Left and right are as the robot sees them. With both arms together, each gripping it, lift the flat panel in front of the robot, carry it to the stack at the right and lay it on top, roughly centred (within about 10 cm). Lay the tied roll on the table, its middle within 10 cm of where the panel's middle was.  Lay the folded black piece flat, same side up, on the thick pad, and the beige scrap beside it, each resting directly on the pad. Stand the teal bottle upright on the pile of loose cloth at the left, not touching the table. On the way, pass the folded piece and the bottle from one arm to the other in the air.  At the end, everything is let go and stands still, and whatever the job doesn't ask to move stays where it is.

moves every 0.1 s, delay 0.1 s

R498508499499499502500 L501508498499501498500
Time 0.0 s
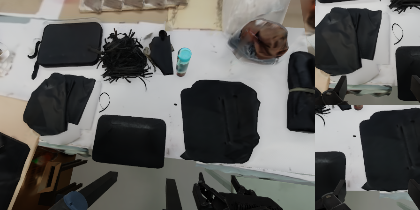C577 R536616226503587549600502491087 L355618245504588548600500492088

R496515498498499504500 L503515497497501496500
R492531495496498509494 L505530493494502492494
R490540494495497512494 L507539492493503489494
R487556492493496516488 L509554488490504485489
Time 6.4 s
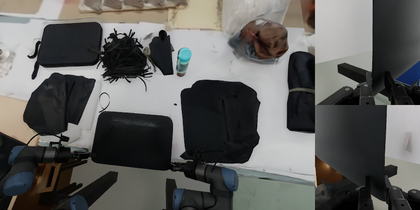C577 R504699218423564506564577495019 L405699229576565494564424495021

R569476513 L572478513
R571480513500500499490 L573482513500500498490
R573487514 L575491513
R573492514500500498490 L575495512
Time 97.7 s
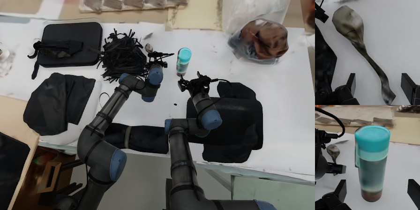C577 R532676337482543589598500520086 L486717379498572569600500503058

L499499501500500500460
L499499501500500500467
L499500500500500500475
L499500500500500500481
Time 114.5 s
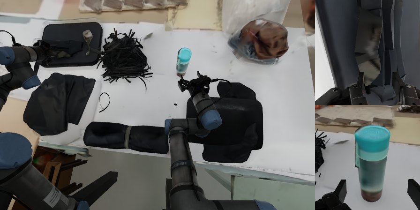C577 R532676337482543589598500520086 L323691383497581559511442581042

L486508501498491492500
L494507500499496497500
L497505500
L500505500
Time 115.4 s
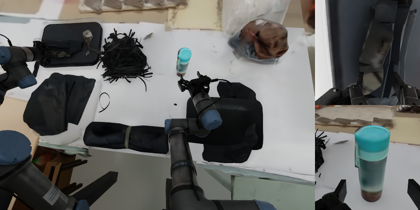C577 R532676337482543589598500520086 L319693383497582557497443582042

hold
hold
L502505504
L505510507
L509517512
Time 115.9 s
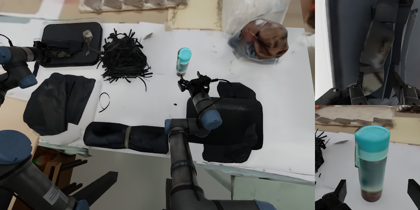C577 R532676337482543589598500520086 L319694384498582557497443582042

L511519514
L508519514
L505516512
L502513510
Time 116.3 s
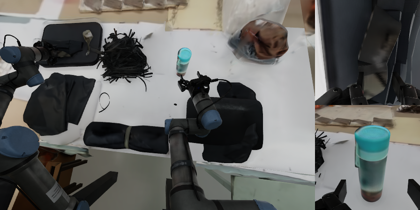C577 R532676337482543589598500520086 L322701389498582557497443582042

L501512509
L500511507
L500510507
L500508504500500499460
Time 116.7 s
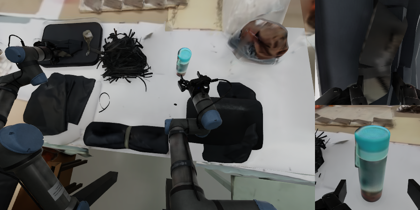C577 R532676337482543589598500520086 L322704392497582557497443582042

L501505501499500499460
L501504499499500499460
L500504498499500500469
L500504499500500500469
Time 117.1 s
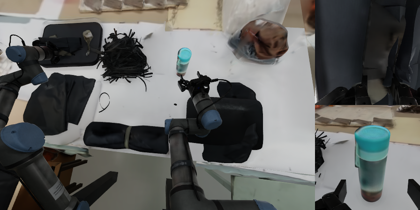C577 R532676337482543589598500520086 L322705393498582557497443582032

L500504498499500500469
L501504498
L501504498
L501504499
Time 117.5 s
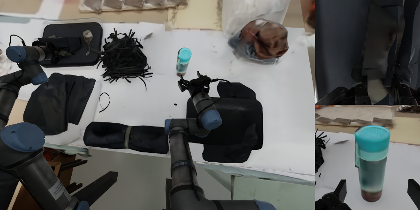C577 R532676337482543589598500520086 L322705393498582557497443582031

L500504499
L500504499
L500504498
L501504498
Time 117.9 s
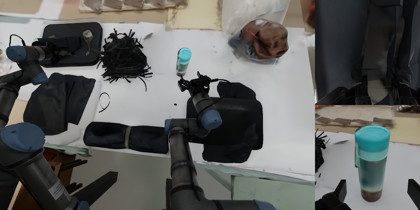C577 R532676337482543589598500520086 L322705393498582557497443582031

L501504498
L500503499
L500503499
L500503499
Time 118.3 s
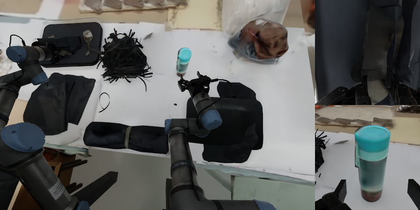C577 R532676337482543589598500520086 L322705393498582557497443582031

L501504498
L500504498
L500504498
L500503499
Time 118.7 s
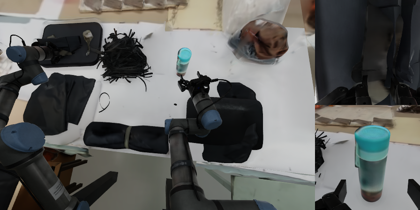C577 R532676337482543589598500520086 L322705393498582557497443582031

L501503499
L501503499
L500504498
L500504499
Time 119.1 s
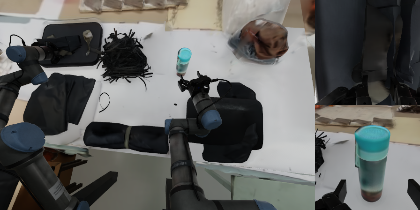C577 R532676337482543589598500520086 L322705393498582557497443582030

L500503499
L500503499
L500503498
L500502499500500500476
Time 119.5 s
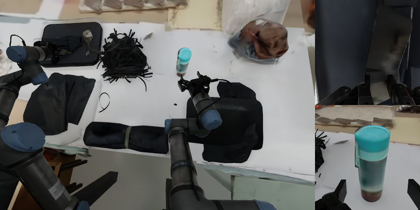C577 R532676337482543589598500520086 L322706393498582557497443582022

L500501500500500500481
L500500500500500500483
L500500500500500500483
L500500499500500500483
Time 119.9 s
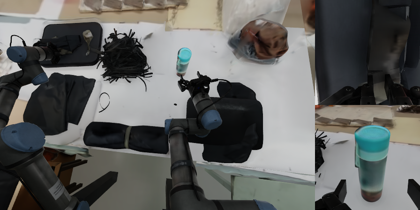C577 R532676337482543589598500520086 L322706393498582557497443582017

hold
L500500500500500500486
L500499500500500500487
L500499500500500500487
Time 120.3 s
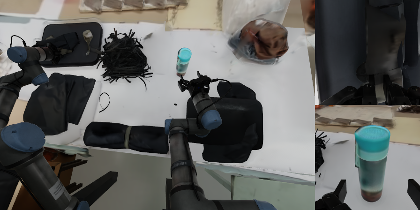C577 R532676337482543589598500520086 L322706393498582557497443582014

L500499500500500500487
hold
hold
hold
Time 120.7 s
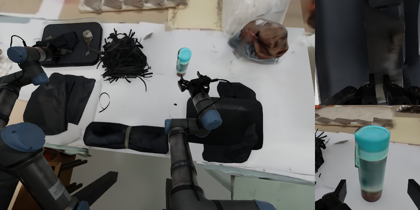C577 R532676337482543589598500520086 L322706393498582557497443582013

hold
hold
hold
hold
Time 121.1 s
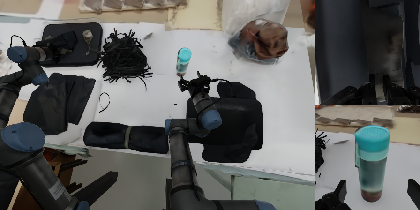C577 R532676337482543589598500520086 L322706393498582557497443582013

hold
hold
hold
hold
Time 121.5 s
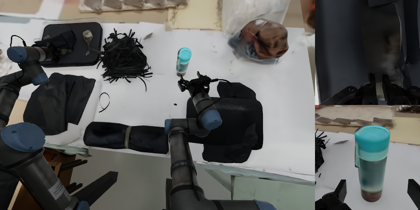C577 R532676337482543589598500520086 L322706393498582557497443582011

L500501500500500500491
L500501500500500500491
L500501500500500500491
hold
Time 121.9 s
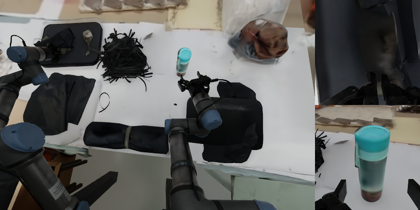C577 R532676337482543589598500520086 L322706393498582557497443582010

hold
hold
hold
hold
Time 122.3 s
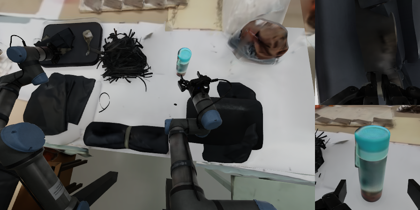C577 R532676337482543589598500520086 L322706393498582557497443582009

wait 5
L500494500
L500487500
L500479500499500500492
L500472501499500500492
L500469501
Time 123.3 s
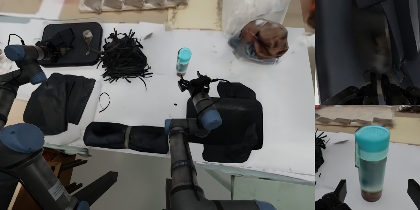C577 R532676337482543589598500520086 L322703392498583556497444583009

L500470501499500500492
L500472501
L500475501
L501483501
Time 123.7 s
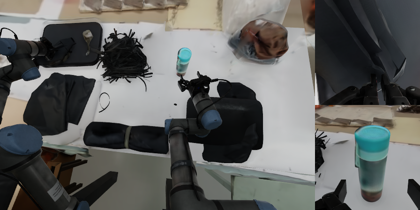C577 R532676337482543589598500520086 L322695392498584554497446584009

L501489501
L501493501
L501493501
L501493501
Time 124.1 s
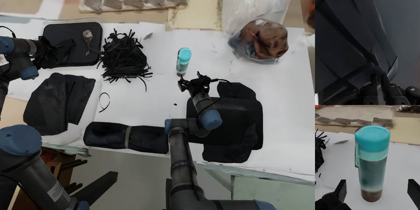C577 R532676337482543589598500520086 L322693392498584554497446584009

L500495501
L500497500
hold
hold
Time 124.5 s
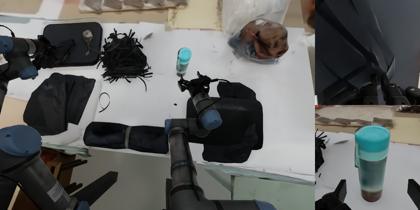C577 R532676337482543589598500520086 L322691393498584555497445584009

hold
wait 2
L500495501500503500492
L500489502500505501492
L500487504501510501492
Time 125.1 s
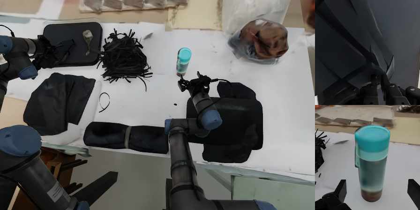C577 R532676337482543589598500520086 L323690393499584555499445584009

L499490504502512501492
L499494505503514501492
L500501505502514501492
L500503505502514501492
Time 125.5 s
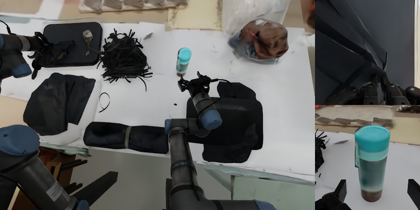C577 R532676337482543589598500520086 L323686394505582557510443582009

L499503505502515501492
L499504505502514501492
L499504505502515501492
L500504505502514500492
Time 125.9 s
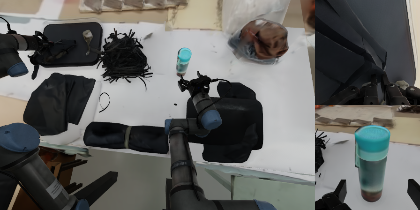C577 R532676337482543589598500520086 L323686396515581557528441576009

L499504505502515501492
L499504504501512501492
L499504503501510501492
L499504502500505500492
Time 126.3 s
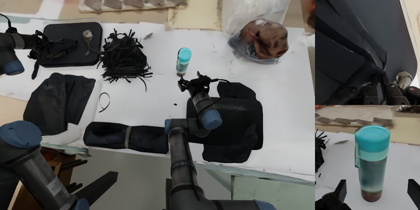C577 R532676337482543589598500520086 L323686398524579556541440568009

L499504501
L499504500
L500504499
L500503499
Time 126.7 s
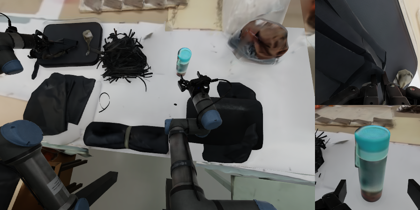C577 R532676337482543589598500520086 L323686398526579555543439567009

L500503500
hold
hold
L500502499
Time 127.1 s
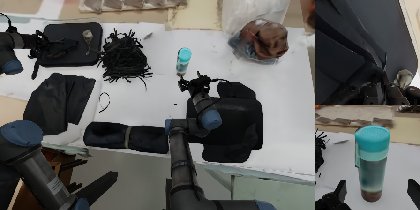C577 R532676337482543589598500520086 L323686398526579555543440567009

hold
hold
hold
hold
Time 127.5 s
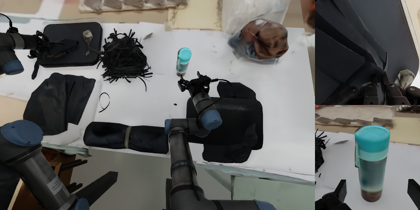C577 R532676337482543589598500520086 L323687398526580555543440567009

L501502504503502500492
L502506508504504500492
L503512511506507501492
L504515511506508501492
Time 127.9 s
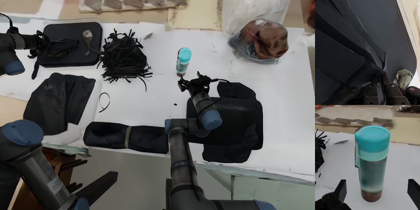C577 R532676337482543589598500520086 L323688400527578557545437564009

L503516509505507501492
L503515507504505501492
L501515502501503501492
L501515499
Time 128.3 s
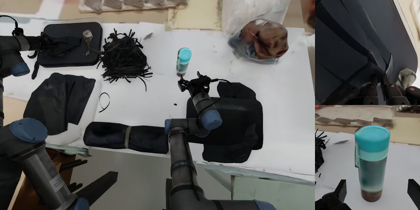C577 R532676337482543589598500520086 L324693403531575559551435556009

L501516496498501499492
L500516496
L500515496498500499492
L501516496497500500492
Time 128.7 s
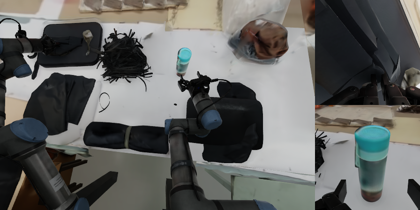C577 R532676337482543589598500520086 L324697402532575558552435556009

L501515496
L501516495497500500492
L501514496
L501512496
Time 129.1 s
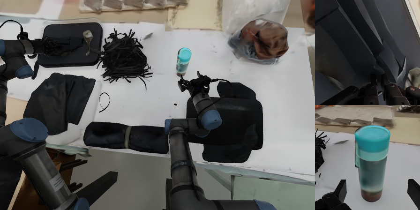C577 R532676337482543589598500520086 L324700402531576557552436557009

L501512497
L501512497
L500500500500500500492
L500500500
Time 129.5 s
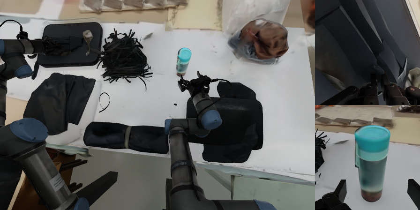C577 R532676337482543589598500520086 L324699402531576557552436557009

L500498500
L500495501
L500496501
L500498501
